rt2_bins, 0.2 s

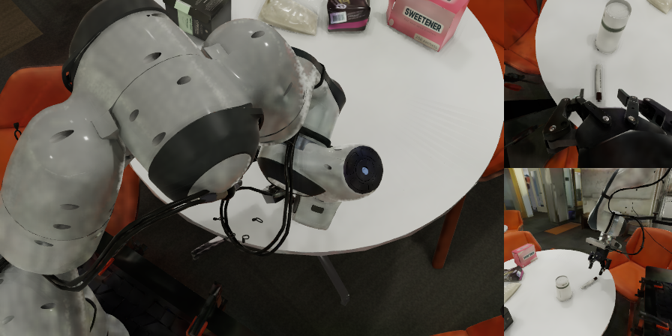R 467 -95 74, 21 47 -86, 91 -42 -1, 79. Camera -85 -378 1162, 42 28 -86, 56 -83 0

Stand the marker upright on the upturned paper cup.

0 128 128 128 128 128 128 24
